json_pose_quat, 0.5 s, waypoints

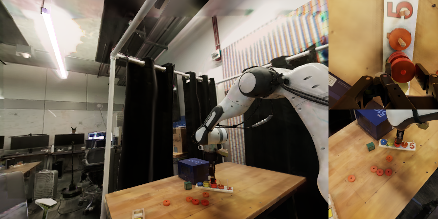R 600 -104 59, 0 0 -100, -68 74 0, 36. Camera -84 503 379, 90 -40 14, -40 -92 -5
{"arm": {"position": [0.600, -0.104, 0.059], "rotation": [0.002, 0.362, -0.932, 0.000], "gripper": 0.036}}

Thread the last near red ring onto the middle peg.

{"arm": {"position": [0.603, -0.105, 0.055], "rotation": [0.000, 0.363, -0.932, 0.000], "gripper": 0.000}}
